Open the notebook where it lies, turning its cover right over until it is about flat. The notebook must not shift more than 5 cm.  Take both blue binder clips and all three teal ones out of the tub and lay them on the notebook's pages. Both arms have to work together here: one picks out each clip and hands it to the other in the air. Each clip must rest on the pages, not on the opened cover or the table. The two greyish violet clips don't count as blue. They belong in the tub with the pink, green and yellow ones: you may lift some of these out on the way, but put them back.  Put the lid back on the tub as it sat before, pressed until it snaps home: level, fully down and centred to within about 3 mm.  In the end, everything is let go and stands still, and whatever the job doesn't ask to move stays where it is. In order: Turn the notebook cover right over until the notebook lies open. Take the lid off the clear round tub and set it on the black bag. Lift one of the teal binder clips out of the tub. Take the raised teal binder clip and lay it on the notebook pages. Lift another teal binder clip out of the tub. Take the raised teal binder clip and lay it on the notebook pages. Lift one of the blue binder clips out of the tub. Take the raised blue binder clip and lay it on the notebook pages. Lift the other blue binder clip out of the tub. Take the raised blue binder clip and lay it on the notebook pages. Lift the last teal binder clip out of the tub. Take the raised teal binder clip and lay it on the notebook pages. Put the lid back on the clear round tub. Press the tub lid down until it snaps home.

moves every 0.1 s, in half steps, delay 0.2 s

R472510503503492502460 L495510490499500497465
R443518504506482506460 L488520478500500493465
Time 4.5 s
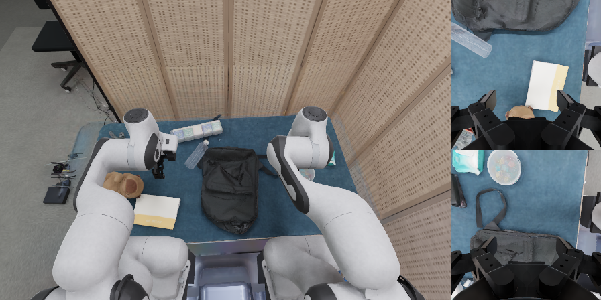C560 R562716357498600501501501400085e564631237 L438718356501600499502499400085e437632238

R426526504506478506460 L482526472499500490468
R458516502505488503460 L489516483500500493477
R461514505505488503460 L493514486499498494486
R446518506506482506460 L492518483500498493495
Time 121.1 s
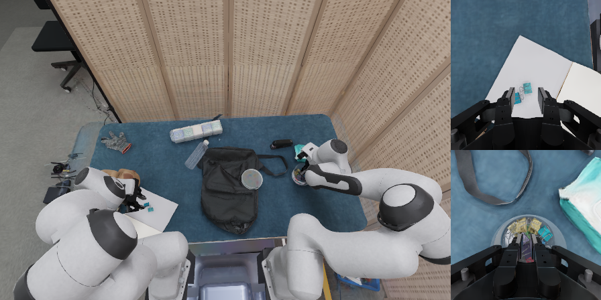C560 R600778379492599513579498561012e614643284 L406765335534594501505500400034e431625261

R516502501497518472500
R516502501497520472500
R518504502497520472500
R518504502497518472500
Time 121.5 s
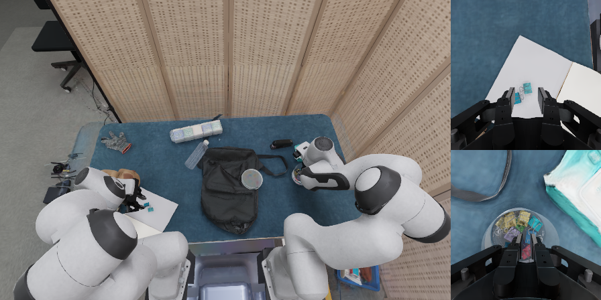C560 R604779379514599510585483549012e602637293 L406765335534594501505500400034e431625261

R515508503499512483500
R509512501500504493500
R510518499
R508518503500502500500
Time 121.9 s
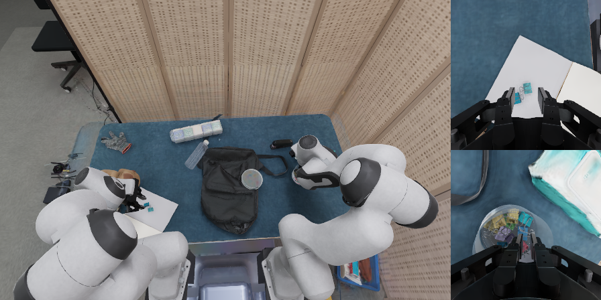C560 R606780379527596506586472542012e597636298 L406765335534594501505500400034e431625261

R504516505
R503512502499502497500
R502508501
hold
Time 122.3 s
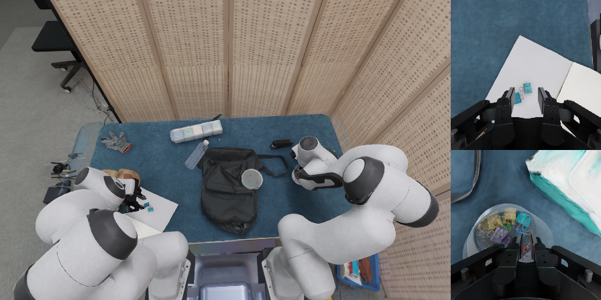C560 R608782379528596506587472541012e599637299 L406765335534594501505500400034e431625261

hold
hold
hold
R500506500
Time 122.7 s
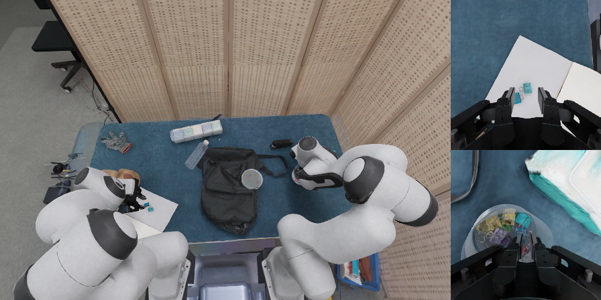C560 R608783380528596506587472541012e600638300 L406765335534594501505500400034e431625261

R500510500
R500512500
R499510502
R501508503
R501510503
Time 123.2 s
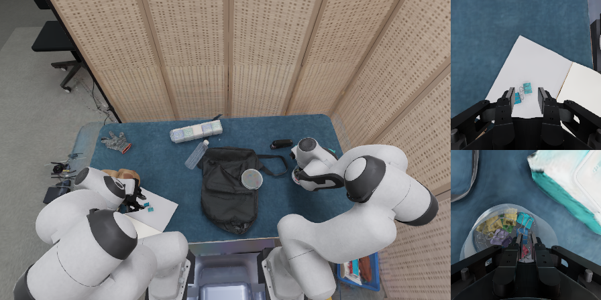C560 R608785379528596506587472541012e601639301 L406765335534594501505500400034e431625261

R502506501
R500500500
R500500500
hold
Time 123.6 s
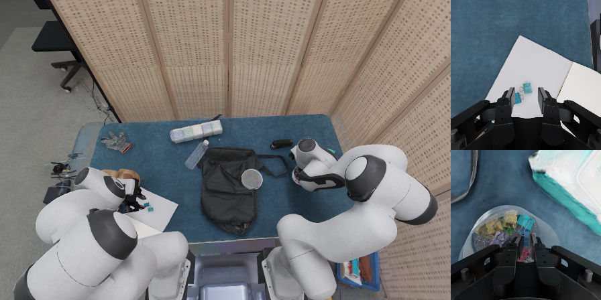C560 R608786380528596506587472541012e602640301 L406765335534594501505500400034e431625261

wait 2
R498502499506510506500
R498502499511522509500
R498502499514524511500
R498502496512524510500
R498500496509526508500
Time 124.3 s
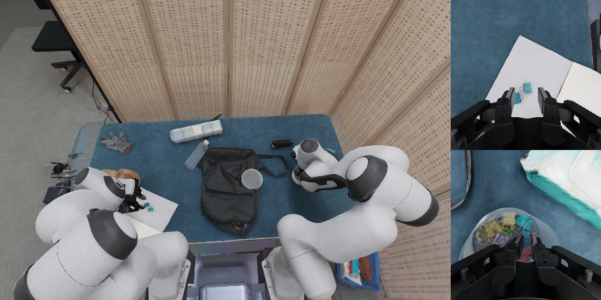C560 R607786380524597509593475528012e603640300 L406765335534594501505500400034e431625261

R498500496507526504500
R497498498503528502500
R497498498502530501500
R497498498500530500500
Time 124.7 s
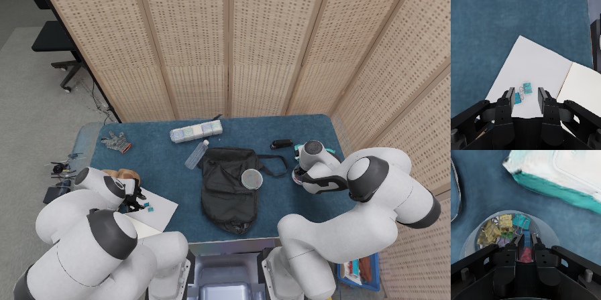C560 R607786380522597510597478507012e603640300 L406765335534594501505500400034e431625261

R497498501501528498500
R497500501500516500500
hold
R503502499
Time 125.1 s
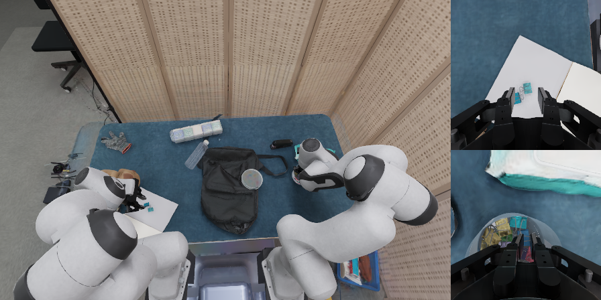C560 R607786380523597506597477489012e601639301 L406765335534594501505500400034e431625261

hold
R500500500
hold
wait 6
R497488498503500499509
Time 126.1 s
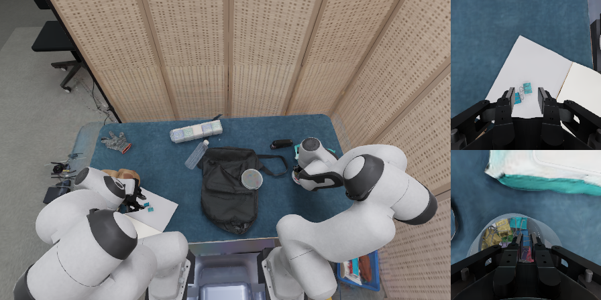C560 R607786380523597506597478489012e600639301 L406765335534594501505500400034e431625261

R492478497503498499509
R492478495511494502506
R493486493518490502500
R498496492513492501500
R503500492
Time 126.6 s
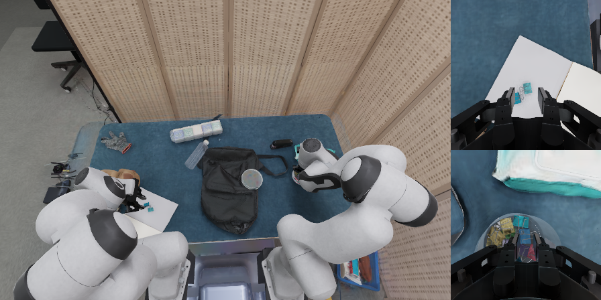C560 R605782379521597514598480491021e598637299 L406765335534594501505500400034e431625261

R498494506
R498496503
hold
hold
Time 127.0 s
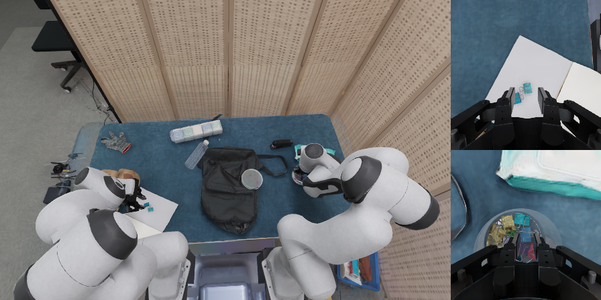C560 R605783379520597515598480492021e598636298 L406765335534594501505500400034e431625261

hold
hold
hold
hold
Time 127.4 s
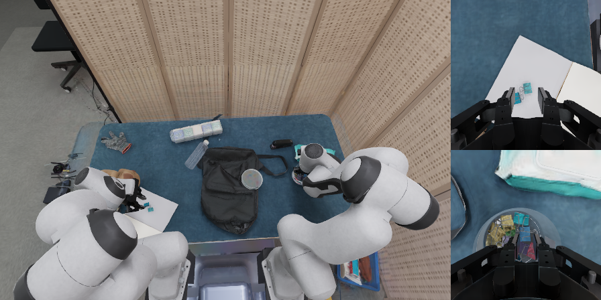C560 R605782378521597515598480492021e598636298 L406765335534594501505500400034e431625261

hold
R501502503499496502500
R501506506497492501500
R502508508496492502500
R502510511496492502500
R502510508
R502510504
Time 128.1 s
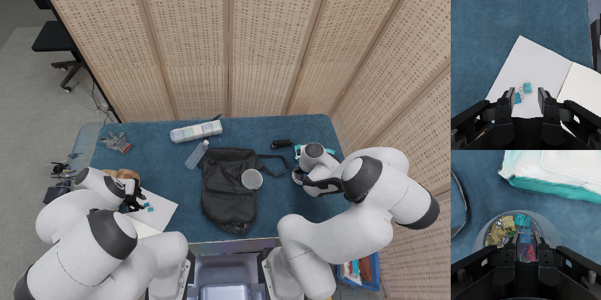C560 R605783380520597515598480498021e599637299 L406765335534594501505500400034e431625261

R502512501
R502512504
R500500500
R500500500
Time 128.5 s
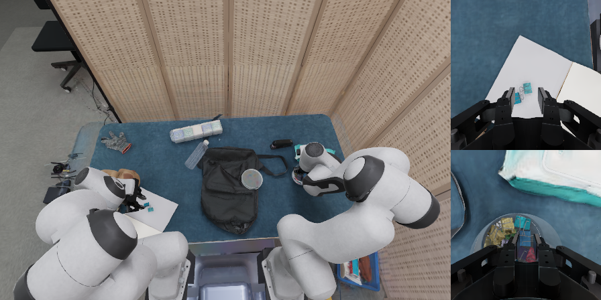C560 R606784380520597515598480499021e600638299 L406765335534594501505500400034e431625261

hold
hold
hold
hold
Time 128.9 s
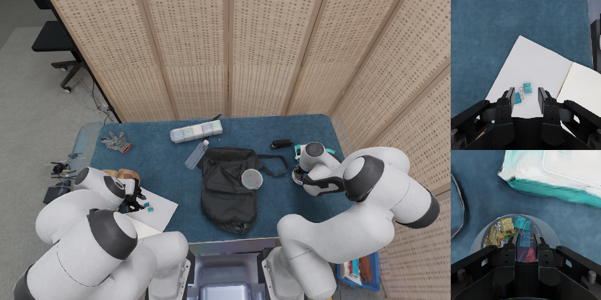C560 R606784380520597515598480499021e600638299 L406765335534594501505500400034e431625261

R498498499
R498494499
R498496496
R497496493
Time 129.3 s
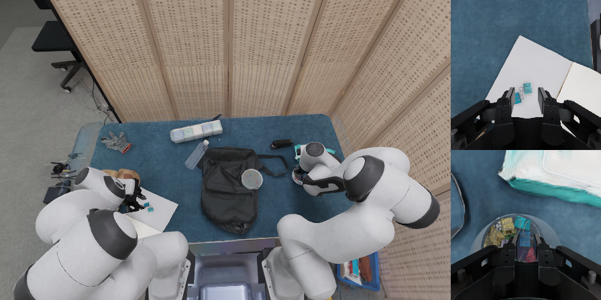C560 R606784380519597514598481499021e600638299 L406765335534594501505500400034e431625261

R496500495
hold
R503502502
R503506502
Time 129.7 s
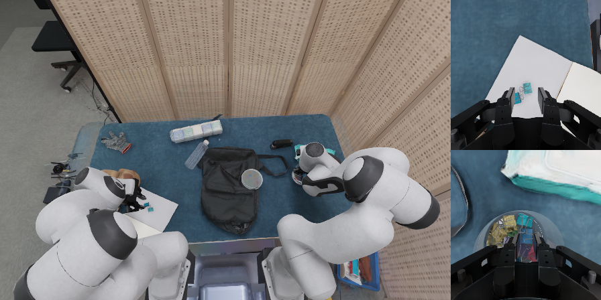C560 R605784379519597514598481499021e600637299 L406765335534594501505500400034e431625261

R504508505
R501510506
R500500500
R500500500
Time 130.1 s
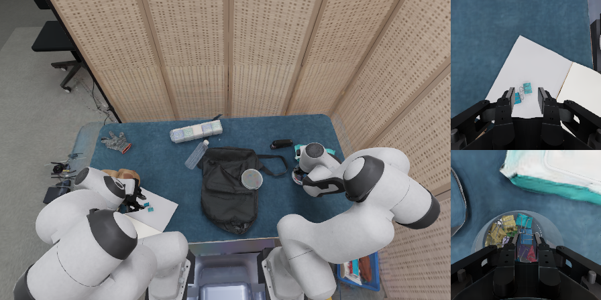C560 R605784380519597515598481499021e600638299 L406765335534594501505500400034e431625261

hold
hold
hold
hold
